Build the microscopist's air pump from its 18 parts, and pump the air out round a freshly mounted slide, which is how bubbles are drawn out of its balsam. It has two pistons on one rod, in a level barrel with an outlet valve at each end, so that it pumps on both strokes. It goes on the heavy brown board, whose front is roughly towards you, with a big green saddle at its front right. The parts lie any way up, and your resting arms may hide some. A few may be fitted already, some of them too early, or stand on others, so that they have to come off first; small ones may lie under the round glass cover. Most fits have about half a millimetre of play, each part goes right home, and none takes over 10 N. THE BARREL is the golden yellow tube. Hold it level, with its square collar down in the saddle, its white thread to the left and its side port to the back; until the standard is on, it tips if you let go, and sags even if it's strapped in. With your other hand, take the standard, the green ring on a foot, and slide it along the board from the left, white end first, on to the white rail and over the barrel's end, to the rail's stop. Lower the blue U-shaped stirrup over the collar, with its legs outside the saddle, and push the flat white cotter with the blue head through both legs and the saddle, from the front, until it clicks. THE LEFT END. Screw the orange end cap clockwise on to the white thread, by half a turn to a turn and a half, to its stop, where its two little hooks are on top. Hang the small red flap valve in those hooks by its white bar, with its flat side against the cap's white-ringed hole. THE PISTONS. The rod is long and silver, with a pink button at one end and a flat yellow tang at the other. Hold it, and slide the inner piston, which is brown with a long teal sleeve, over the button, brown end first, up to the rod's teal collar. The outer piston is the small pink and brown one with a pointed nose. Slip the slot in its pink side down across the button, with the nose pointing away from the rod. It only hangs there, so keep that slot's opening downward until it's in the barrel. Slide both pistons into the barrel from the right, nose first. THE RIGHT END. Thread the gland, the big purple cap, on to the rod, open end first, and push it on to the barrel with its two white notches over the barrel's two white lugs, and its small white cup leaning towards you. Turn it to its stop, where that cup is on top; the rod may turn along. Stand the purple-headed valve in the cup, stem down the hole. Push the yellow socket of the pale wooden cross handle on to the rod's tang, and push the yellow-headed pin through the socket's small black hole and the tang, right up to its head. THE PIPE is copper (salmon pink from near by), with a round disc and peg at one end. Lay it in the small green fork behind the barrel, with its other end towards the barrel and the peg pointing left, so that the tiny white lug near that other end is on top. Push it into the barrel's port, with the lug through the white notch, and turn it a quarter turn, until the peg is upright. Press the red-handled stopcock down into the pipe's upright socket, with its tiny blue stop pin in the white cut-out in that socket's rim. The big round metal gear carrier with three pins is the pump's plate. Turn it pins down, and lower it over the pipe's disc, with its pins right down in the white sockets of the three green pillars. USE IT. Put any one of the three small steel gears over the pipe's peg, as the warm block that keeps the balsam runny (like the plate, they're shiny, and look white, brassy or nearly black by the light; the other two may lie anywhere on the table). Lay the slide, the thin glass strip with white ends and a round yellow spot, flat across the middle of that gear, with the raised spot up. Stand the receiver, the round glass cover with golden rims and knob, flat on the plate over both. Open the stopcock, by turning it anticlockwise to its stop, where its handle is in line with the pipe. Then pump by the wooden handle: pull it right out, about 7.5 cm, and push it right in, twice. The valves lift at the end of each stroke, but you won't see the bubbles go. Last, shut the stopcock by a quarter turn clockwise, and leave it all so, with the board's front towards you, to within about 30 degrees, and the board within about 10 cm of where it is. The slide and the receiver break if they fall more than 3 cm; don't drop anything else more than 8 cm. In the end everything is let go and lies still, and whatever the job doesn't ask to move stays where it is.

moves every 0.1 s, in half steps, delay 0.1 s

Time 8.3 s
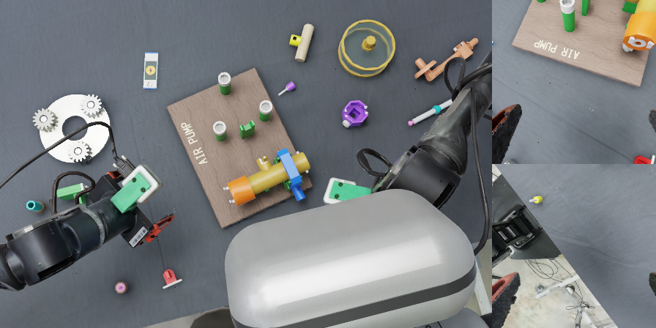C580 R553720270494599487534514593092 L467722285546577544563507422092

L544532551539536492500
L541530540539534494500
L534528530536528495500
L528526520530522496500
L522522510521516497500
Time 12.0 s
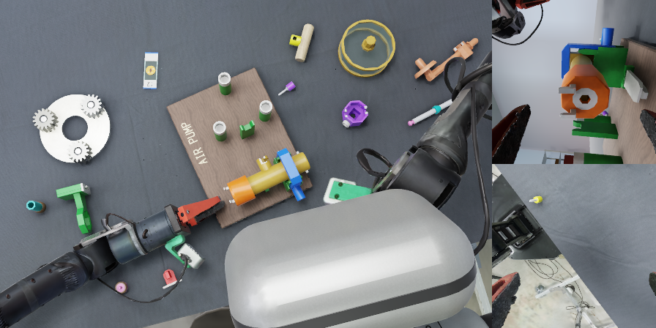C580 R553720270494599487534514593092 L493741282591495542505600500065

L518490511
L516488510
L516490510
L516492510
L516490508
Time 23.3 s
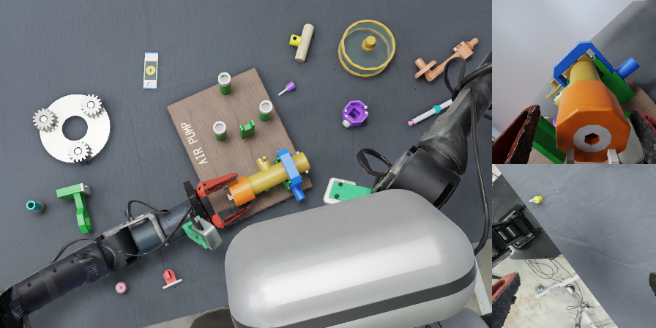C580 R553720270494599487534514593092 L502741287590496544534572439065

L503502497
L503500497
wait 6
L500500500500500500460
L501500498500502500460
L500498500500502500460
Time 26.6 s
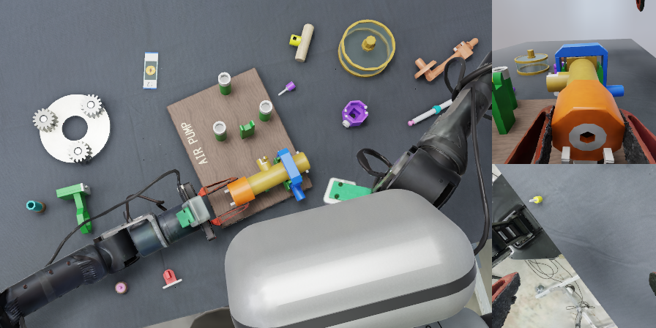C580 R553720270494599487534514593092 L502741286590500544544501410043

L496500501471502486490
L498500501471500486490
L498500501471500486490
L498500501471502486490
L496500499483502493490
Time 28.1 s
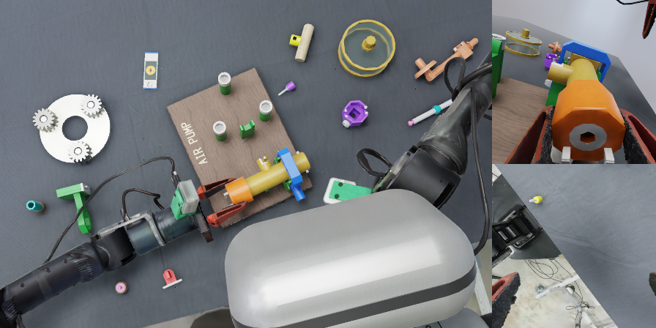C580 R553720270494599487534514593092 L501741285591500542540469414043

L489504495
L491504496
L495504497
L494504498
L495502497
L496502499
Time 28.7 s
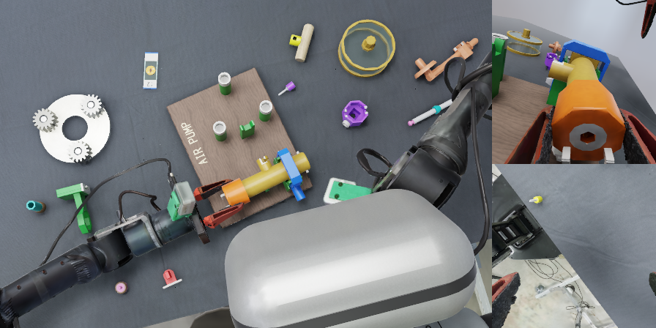C580 R553720270494599487534514593092 L500741285590500543540469414043

hold
hold
hold
L495502497
L491500496
L487502494
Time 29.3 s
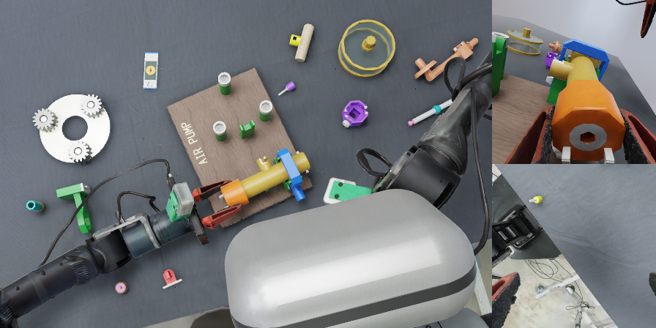C580 R553720270494599487534514593092 L499741284590500543540469414043

L485502494
L485502494
L489502495
L493500496
L493500496
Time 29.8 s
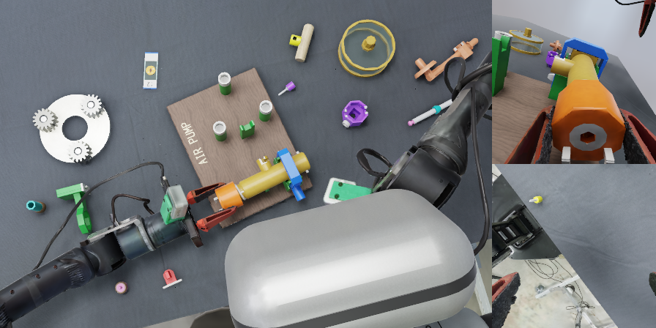C580 R553720270494599487534514593092 L497741283590500543541469414043

L493500496
L493500496
L493502496
L492502498
L490502497
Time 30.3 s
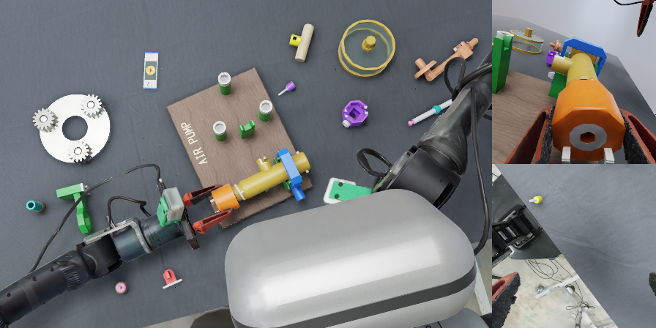C580 R553720270494599487534514593092 L495741282590500543540469414043

L490500497
L490502497
L492502498
L494502498
hold
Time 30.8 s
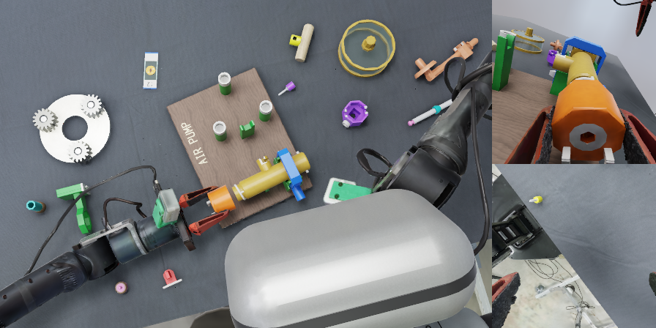C580 R553720270494599487534514593092 L493741282590500543540469414043

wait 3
L498500506498498501490
L492498521493494504490
L484496543485488509490
L478488560481484509490
L470478573478480513490
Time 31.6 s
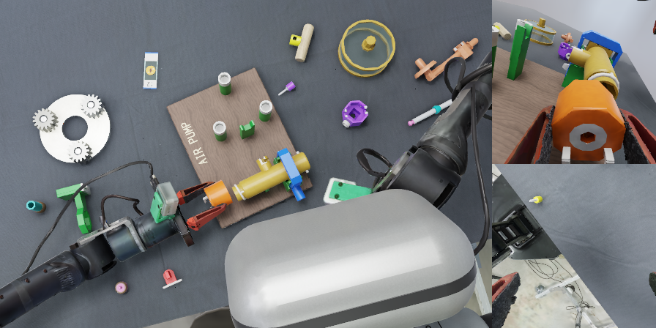C580 R553720270494599487534514593092 L491743287587510549548461422043

L466476576473478516490
L461472570471478515490
L456470563469478517490
L458468551465480516490
L459466537467482516490
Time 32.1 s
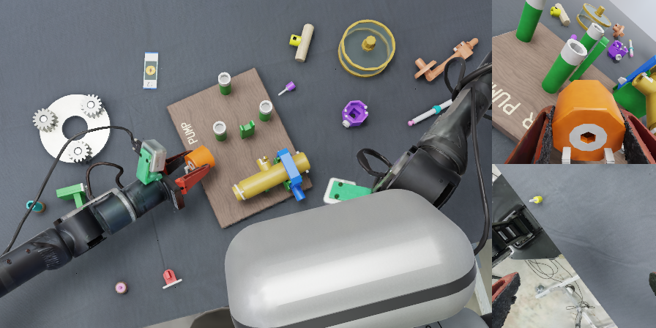C580 R553720270494599487534514593092 L481742302572539557568447449043

L461466521469484517490
L463468507469486517490
L468468498473488516490
L474470495478492513490
L483474493485496509490
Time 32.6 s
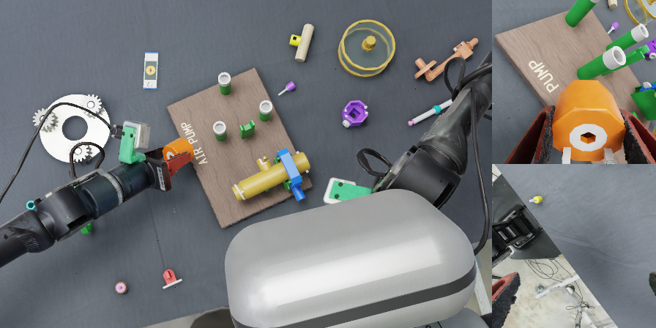C580 R553720270494599487534514593092 L472738301559564550580446474043

L488480497492498506490
L496486499
L501490502
L502494501
L502494501
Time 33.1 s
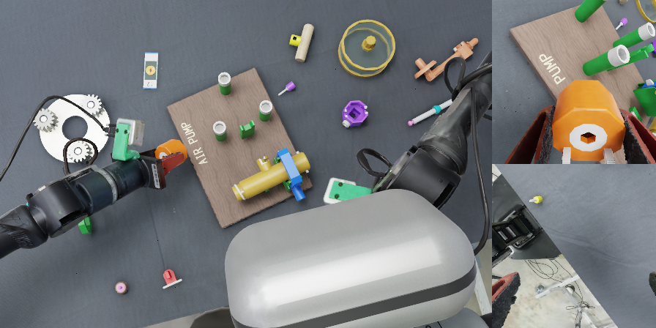C580 R553720270494599487534514593092 L471736301556567548582447477043

L504494501
L502496501
hold
L500502500498500501490
L498512499493496504490
L496524501483494508490
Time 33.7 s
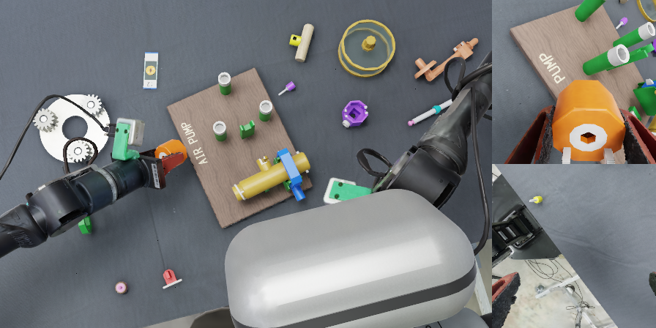C580 R553720270494599487534514593092 L470737301555569547583448480043

L494532498476492514490
L492536500469490517490
L490536497466488520490
L486532496465488524490
L488526491464488528490
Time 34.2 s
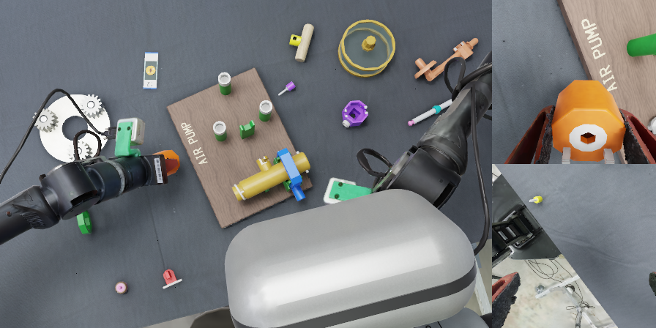C580 R553720270494599487534514593092 L465747297537589528592461503043

L484518490465488530490
L485508488468490529490
L483498487470490527490
L484492490474492526490
L487490494481494524490
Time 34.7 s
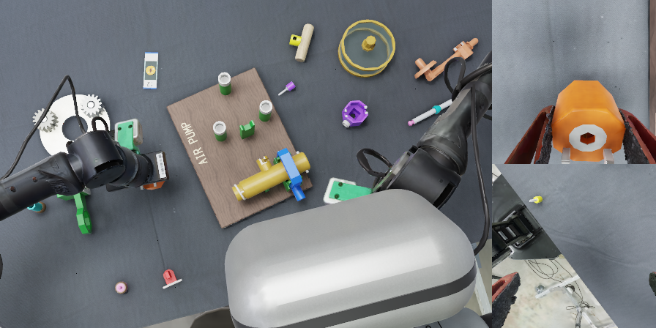C580 R553720270494599487534514593092 L458749291509600502597491521043

L492490498487496517490
L498492499491498510490
L499496502
L501500504
hold
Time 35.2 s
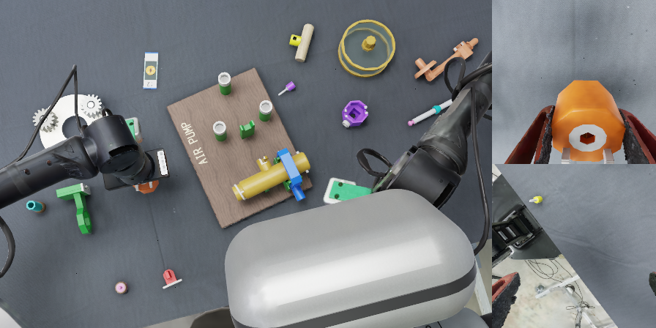C580 R553720270494599487534514593092 L457747290501600495597500523043

hold
hold
hold
hold
L502518501
L502550499
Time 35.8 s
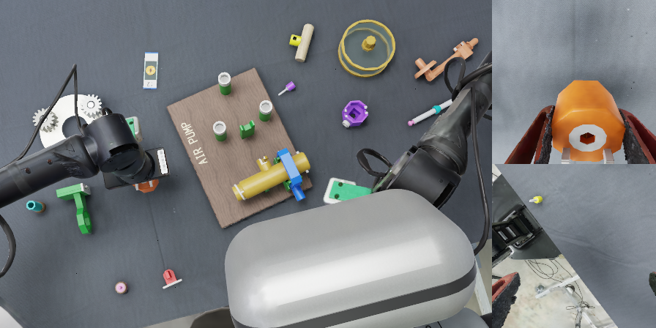C580 R553720270494599487534514593092 L457747291500600495597501524043

L503562495
L508544486
L507520489
L505506497
L502504499
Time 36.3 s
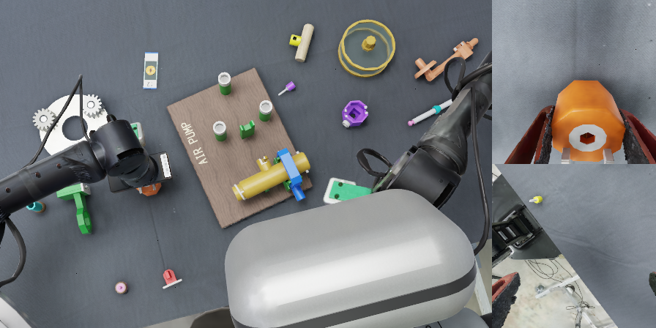C580 R553720270494599487534514593092 L457755290500600494597501524043

hold
L500504500
L500504500
L500506500
L500506500
L501508498
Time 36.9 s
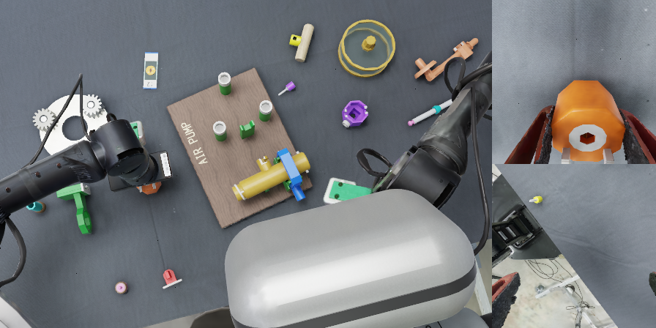C580 R553720270494599487534514593092 L457756291500600495597501524043

L501510498
L501510498
L503510497
L500500500
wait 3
L500502500500500500526
L500500500500500500526
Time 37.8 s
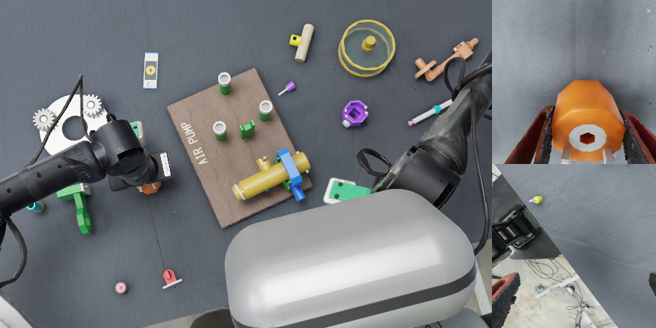C580 R553720270494599487534514593092 L457756291500600495597501524046

L500500500500500500521
hold
hold
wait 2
L498470499
L496438501
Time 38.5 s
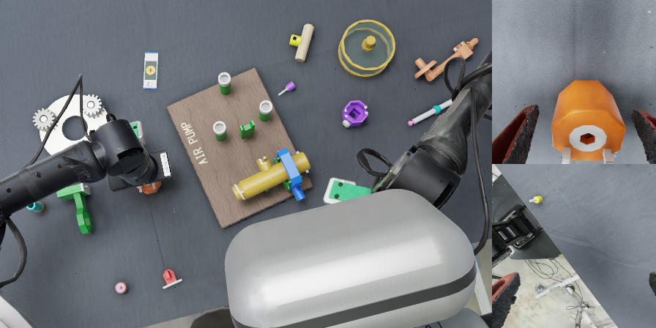C580 R553720270494599487534514593092 L457756290501600494597500523067

L496410507
L489398511503498503500
L491434512505498503500
L491472510
L493492502
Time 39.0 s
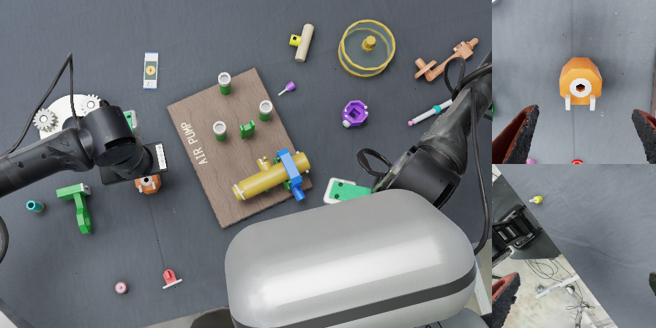C580 R553720270494599487534514593092 L457740292500600496597501523067

L497496497
L497498497
hold
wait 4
L494502498502500501500
L480508497507498504500
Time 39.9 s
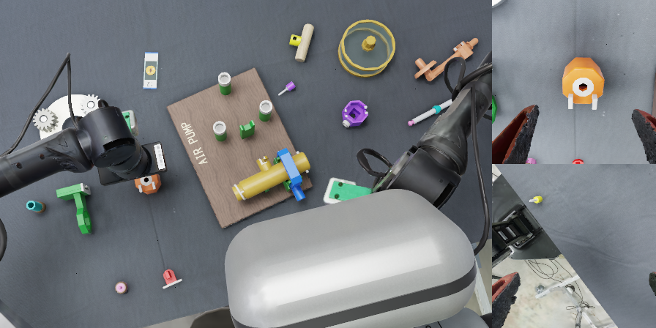C580 R553720270494599487534514593092 L456740292500600496597501524067

L461514492516494510500
L447518482522492512500
L437516471526492513500
L433510466529488514500
L433502464531488514500
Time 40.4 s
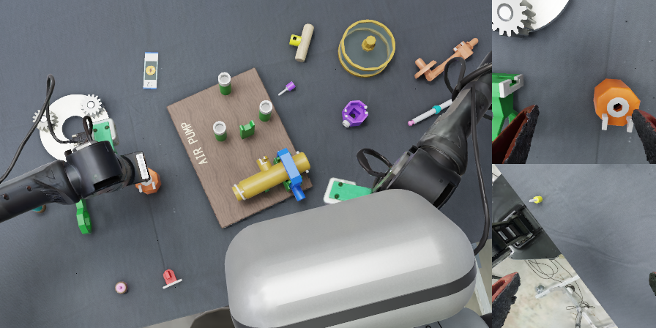C580 R553720270494599487534514593092 L445741291488597520595505530067

L438494461531490514500
L447486459528490512500
L458484462523492506500
L469484469519494505500
L479490476512494503500
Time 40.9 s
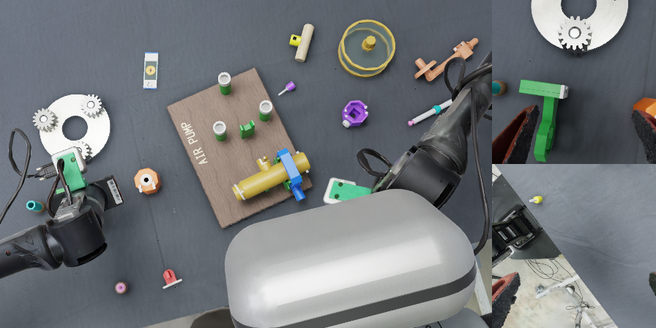C580 R553720270494599487534514593092 L433736285478587544592505538067

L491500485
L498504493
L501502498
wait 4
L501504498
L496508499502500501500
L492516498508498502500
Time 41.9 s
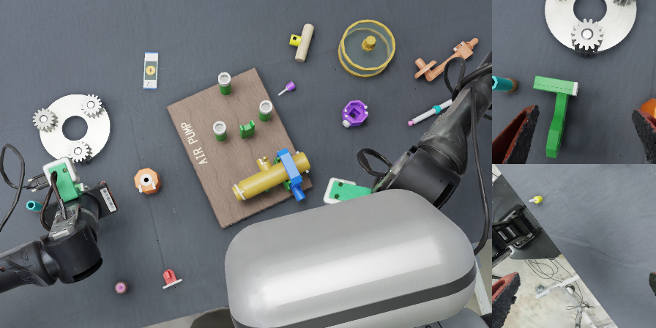C580 R553720270494599487534514593092 L432736283477586545592504540067

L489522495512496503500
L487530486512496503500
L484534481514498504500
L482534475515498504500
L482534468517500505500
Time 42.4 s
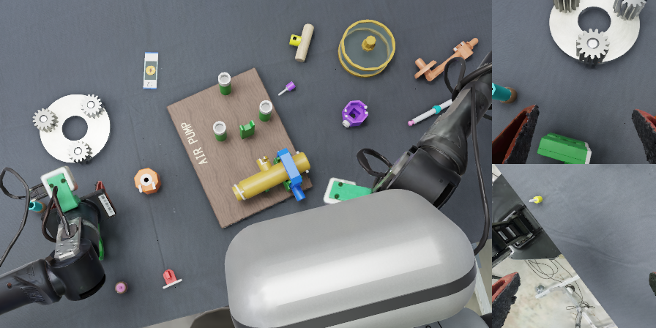C580 R553720270494599487534514593092 L429740283473577558591500542067

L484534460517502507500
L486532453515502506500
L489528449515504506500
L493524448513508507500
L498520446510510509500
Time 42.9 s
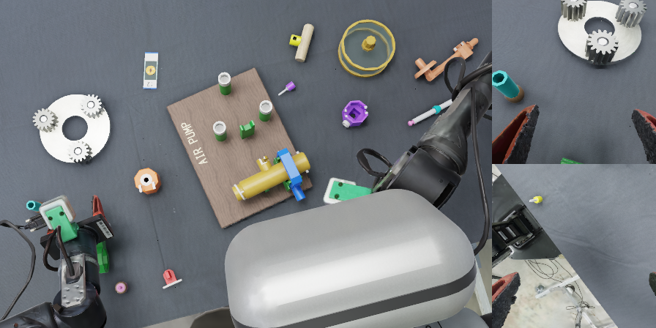C580 R553720270494599487534514593092 L427744276473562573593497537067

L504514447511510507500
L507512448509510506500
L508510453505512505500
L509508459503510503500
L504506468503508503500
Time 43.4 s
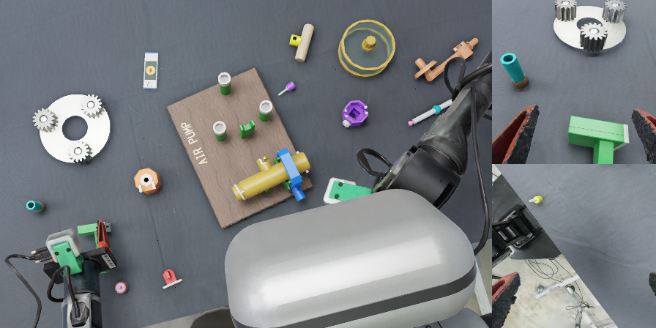C580 R553720270494599487534514593092 L430743267478553582596498528067

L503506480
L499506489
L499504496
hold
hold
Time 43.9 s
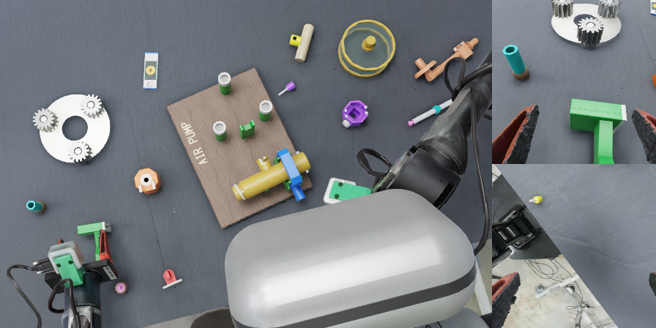C580 R553720270494599487534514593092 L431744265479552583597498526067

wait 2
L503502490
L516504463502506501500
L531506432500510500500
L539510407496512499500
L541506407495512497500
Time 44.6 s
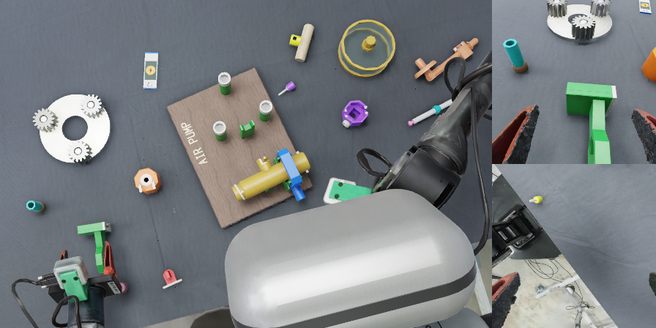C580 R553720270494599487534514593092 L435744256483549586598499520067

L531506430493508496500
L517504461494504498500
L506502485
hold
hold
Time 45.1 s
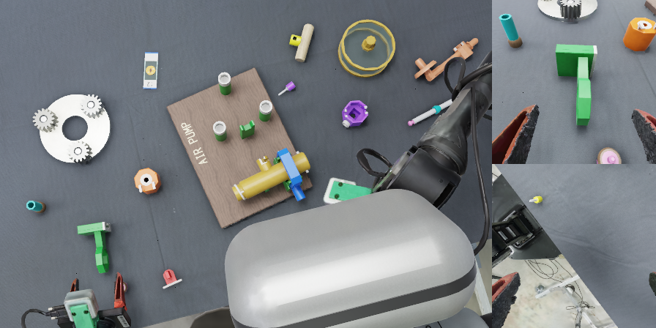C580 R553720270494599487534514593092 L438745247487551585599499516067

hold
L498512522
L489536563501502502500
L486538583503504505500
L496514563506502502500
L502498532506500500500
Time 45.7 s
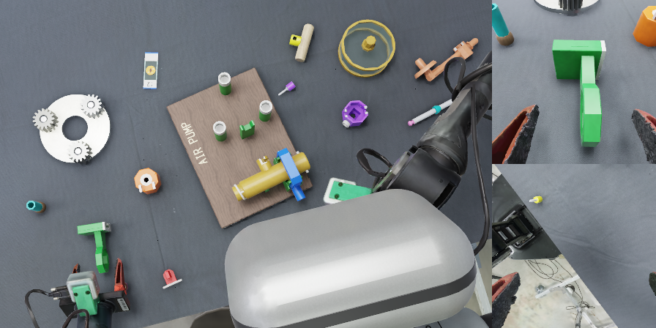C580 R553720270494599487534514593092 L437751256487552584599500515067

L501498511
L500500506
L498500506
L498500506
L499500504
hold
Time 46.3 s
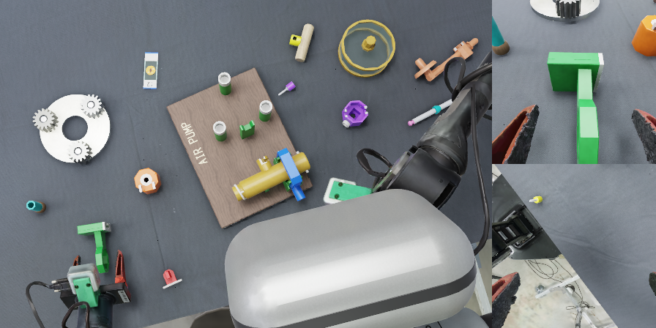C580 R553720270494599487534514593092 L437750257487551585599499515067

hold
L499500502500500500460
L500500500500500500460
L500500500500500500460
L500500500500500500467
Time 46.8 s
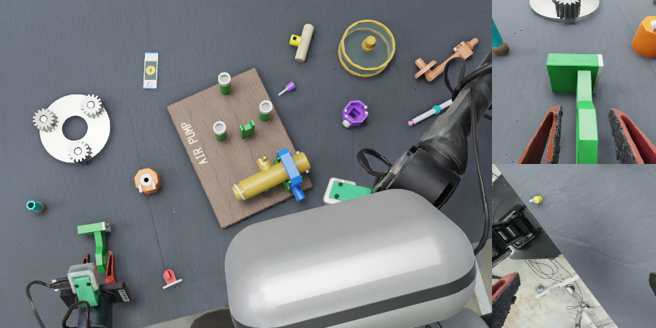C580 R553720270494599487534514593092 L437750257487551585599499515020

L500500500500500500480
L500500500499500502489
L500500500500500500489
L502500499500500500489
L499460498
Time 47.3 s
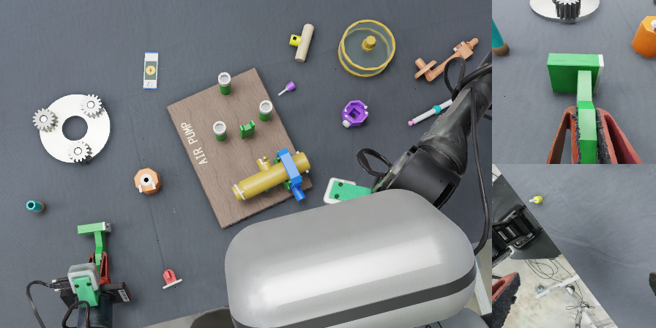C580 R553720270494599487534514593092 L437750257487551585599500515012

L499420498
L494394500
L485392502
L487394503
L487392503
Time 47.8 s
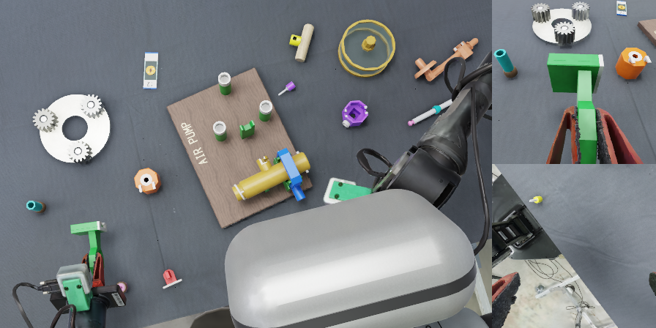C580 R553720270494599487534514593092 L438731257489553584599498515012

L489428503
L489466503
L494490500
L499492502
L499492502
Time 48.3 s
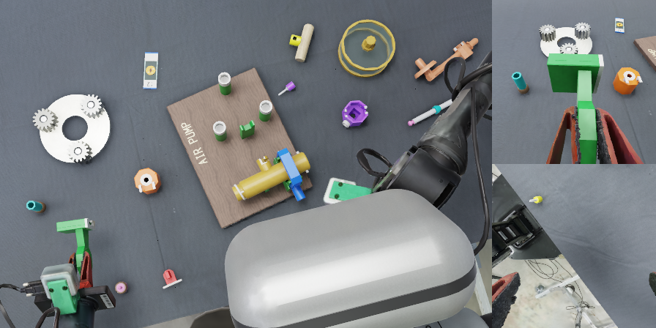C580 R553720270494599487534514593092 L437723257488552584599499515012

L499494502
L498496501
hold
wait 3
L502502501501498498490
L503506505499498496490
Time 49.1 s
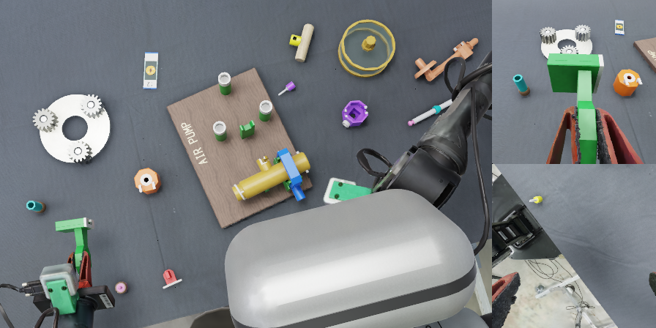C580 R553720270494599487534514593092 L436722257487551585599500515012

L503512511498496493490
L505518520496494491490
L508522531497492487490
L512526540497492487490
L518526548496492484490
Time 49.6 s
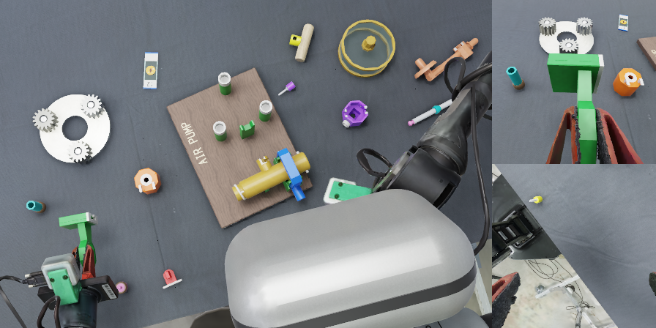C580 R553720270494599487534514593092 L438726261487557581598493521012

L527526555494492482490
L533522563495494480490
L542518569495498480490
L548512575493500480490
L556506579492500481490
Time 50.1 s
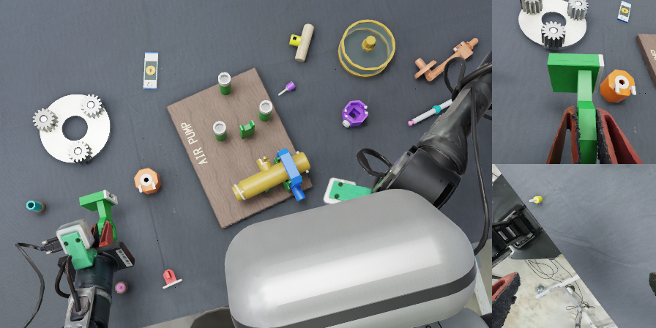C580 R553720270494599487534514593092 L445734272492567574594481527012

L563496581492504483490
L572488579490508483490
L575478576490510485490
L574470571490512489490
L576464566489514493490
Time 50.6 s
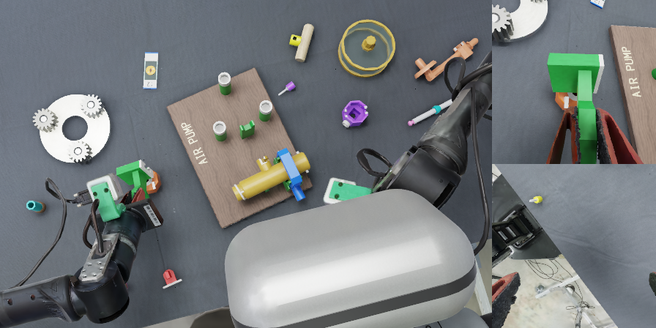C580 R553720270494599487534514593092 L459733286504577564593474526012

L574458557489514495490
L574452550488516497490
L568450541487516501490
L561450535489516503490
L555450527490516506490
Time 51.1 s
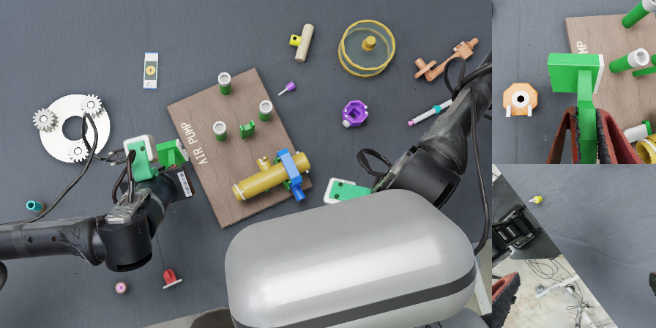C580 R553720270494599487534514593092 L474725294511585551595476518012

L547454519492514508490
L540456513492512508490
L535462509492510506490
L527468509494508507490
L519478507497506505490
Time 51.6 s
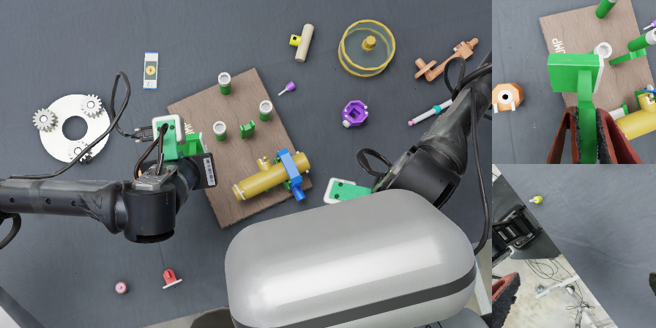C580 R553720270494599487534514593092 L482716295510590543598484510012

L514486504
L506494502
L501500502
L502502501
hold
